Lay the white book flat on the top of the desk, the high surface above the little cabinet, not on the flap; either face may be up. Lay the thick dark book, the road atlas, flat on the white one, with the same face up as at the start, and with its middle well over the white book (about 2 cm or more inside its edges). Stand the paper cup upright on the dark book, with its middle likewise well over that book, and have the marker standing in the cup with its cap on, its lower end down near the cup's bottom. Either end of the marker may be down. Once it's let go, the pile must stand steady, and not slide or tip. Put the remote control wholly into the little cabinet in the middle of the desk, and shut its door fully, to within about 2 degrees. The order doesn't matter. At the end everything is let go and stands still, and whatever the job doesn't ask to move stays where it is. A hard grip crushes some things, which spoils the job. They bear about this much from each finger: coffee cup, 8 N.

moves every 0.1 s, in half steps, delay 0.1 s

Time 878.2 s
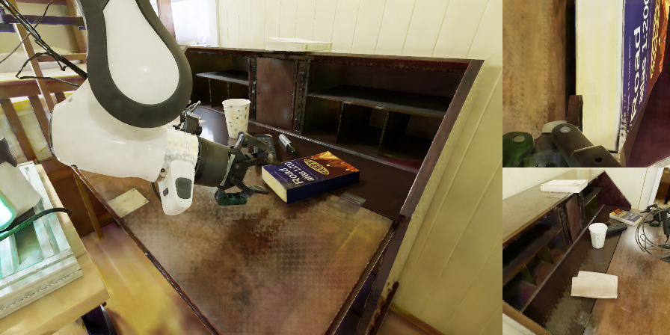C528 R511568360582542539537409519060e417432354

R525524494
R523518493
R523514493
R523512493
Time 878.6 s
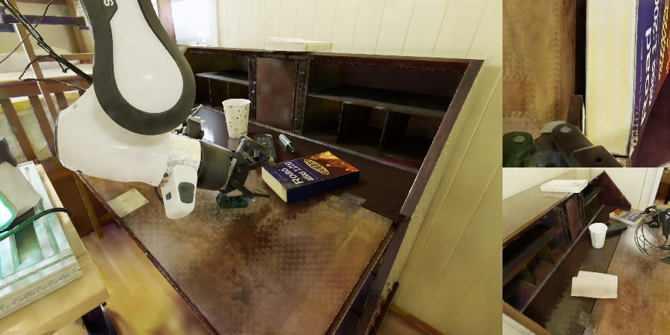C528 R512569360582542539537409519060e419433354

R521512492
R519512493
R512512493
R507508495
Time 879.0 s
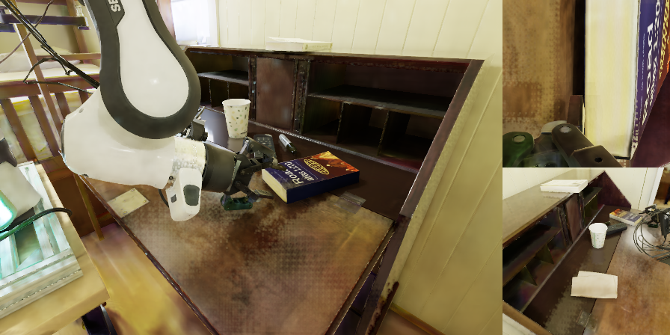C528 R514571360582541539537409519060e420434354

R503502495
R500496496
R498494499
R497494501
